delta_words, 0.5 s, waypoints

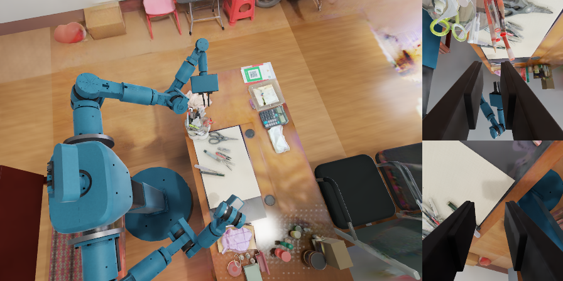R 60 1183 47, -16 96 22, -69 5 -72, 25. L -23 1132 579, 9 61 -78, 99 -1 10, 15. Camera 1362, 0 95 31, 100 0 0

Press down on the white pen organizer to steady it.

R left 66 down 7 away 132 tipaway 14 cw 28 tipleft 8 close 25 L right 0 tipaway 0 close 1
